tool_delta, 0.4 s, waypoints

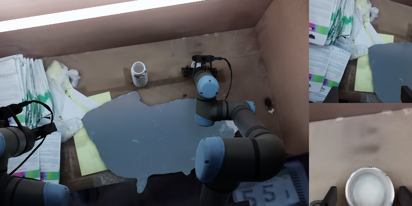R 191 1387 489, 0 83 56, 100 0 -1, 87. L -353 995 137, 4 97 25, 92 -14 37, 87. Camera 1405, 0 97 23, 100 0 0

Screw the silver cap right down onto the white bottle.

R502500499500500500433
